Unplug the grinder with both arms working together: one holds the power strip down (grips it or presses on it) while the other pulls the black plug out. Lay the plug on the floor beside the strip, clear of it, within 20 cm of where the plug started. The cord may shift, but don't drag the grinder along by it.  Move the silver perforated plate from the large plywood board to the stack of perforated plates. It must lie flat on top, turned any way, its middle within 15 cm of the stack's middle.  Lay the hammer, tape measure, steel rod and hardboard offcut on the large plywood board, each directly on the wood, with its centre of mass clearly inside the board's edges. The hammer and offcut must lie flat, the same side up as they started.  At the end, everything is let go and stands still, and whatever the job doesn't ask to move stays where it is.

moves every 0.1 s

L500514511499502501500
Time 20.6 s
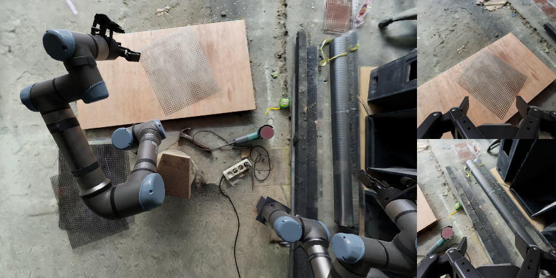C588 R656683221523587543588500452088 L418685348522588541588500453087

L501528522497505503500
L502549539495509504500
L502565552493512506500
L503577561492514507500
L503584566491515508500
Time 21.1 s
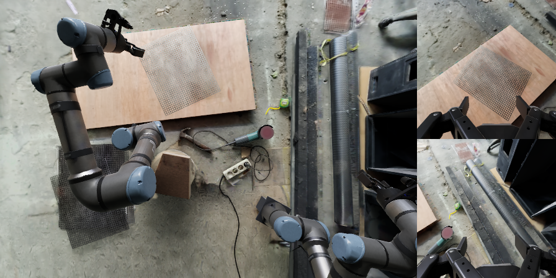C588 R656683221523587543588500452088 L419699360521591535584501445087

L504588568491516508500
L504590569491516508500
L504592570491516508500
L504592570491516508500
L504591571491516508500
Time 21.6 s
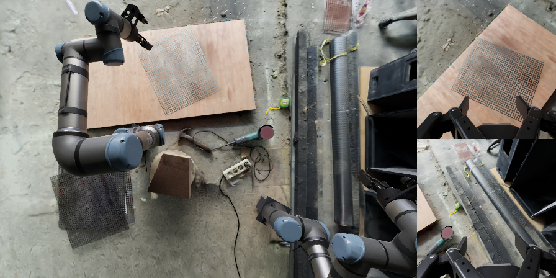C588 R656683221523587543588500452088 L419726381518596522573502432087

L504591571491516508500
L504591572491516509500
L503591572491516509500
L503591572491516509500
L503591572491516508500
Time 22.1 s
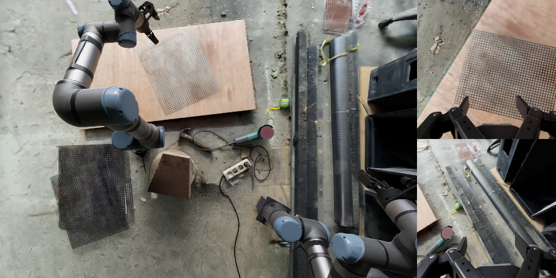C588 R656683221523587543588500452088 L420753402512599510561501421087

L503592571491516508500
L503592570491516508500
L503596565491515507500
L503599559492514507500
L502602547494511505500
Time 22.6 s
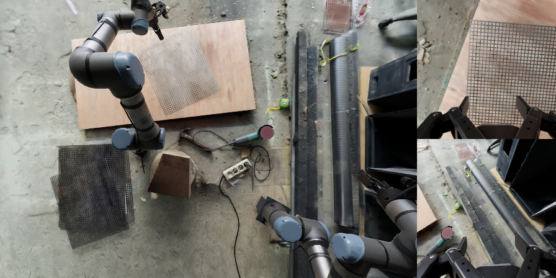C588 R656683221523587543588500452088 L421781423505600500548497412087

L502605537495509504500
L501594525497506503500
L501583515498504502500
L501558508
L501537504
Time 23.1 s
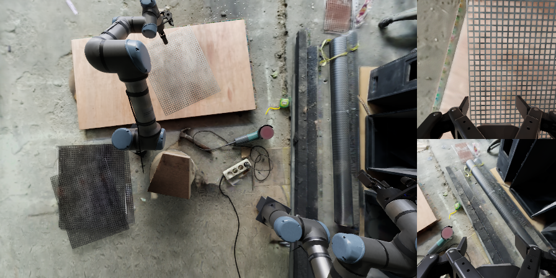C588 R656683221523587543588500452088 L421807430502600496542495410087

L501520502
L500510501
L500504501
hold
L500497500
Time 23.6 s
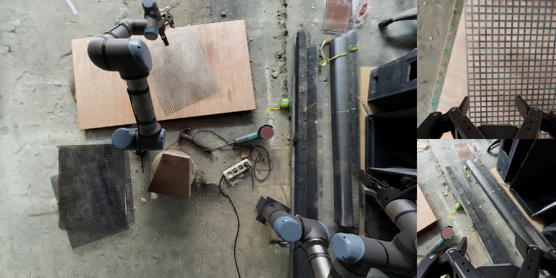C588 R656683221523587543588500452088 L422812430502600496542495409087

L500496500
L500496500
L500496500
L500497500
L500498500
hold
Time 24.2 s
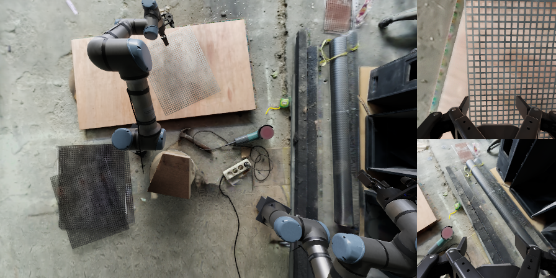C588 R656683221523587543588500452088 L422811430502600496542495409087

hold
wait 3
L498509503
L497518506
L496524508
L495526510500501500500
